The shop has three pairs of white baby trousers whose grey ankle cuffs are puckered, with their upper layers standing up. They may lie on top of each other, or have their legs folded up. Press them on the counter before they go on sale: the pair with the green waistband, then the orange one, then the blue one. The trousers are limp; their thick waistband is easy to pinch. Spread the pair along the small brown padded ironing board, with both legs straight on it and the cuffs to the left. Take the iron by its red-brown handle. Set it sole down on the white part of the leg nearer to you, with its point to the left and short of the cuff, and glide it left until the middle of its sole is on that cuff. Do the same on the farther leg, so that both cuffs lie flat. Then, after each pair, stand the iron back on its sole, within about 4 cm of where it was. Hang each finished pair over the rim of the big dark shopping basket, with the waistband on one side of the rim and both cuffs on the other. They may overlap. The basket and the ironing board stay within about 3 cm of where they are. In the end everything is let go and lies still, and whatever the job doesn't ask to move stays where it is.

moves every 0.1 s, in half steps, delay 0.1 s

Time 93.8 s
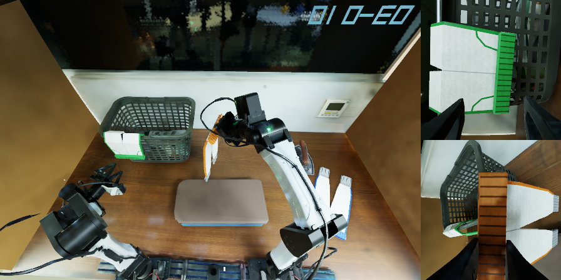C550 R501619364452562562562574474027 L392671355540505591506599492058

R443500443498486498490 L520482466503504506500
R443500443498486498490 L518492477503504504500
R443502443498486498490 L513496483505504505500
R443502443498486498490 L514498485503504506500
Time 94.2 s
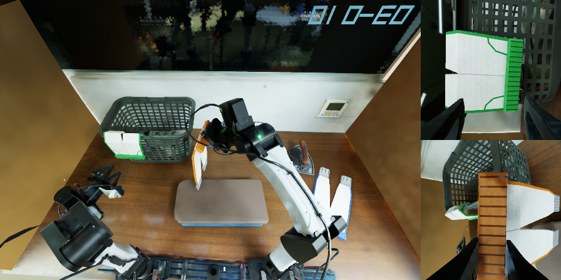C550 R489618355446562556564574480027 L393667351540505591504600493058

R444502445497486496490 L512500486
R444500445497486496490 L512498486
R444496449498486498490 L510494488505504505500
R441492453500486500490 L509498492
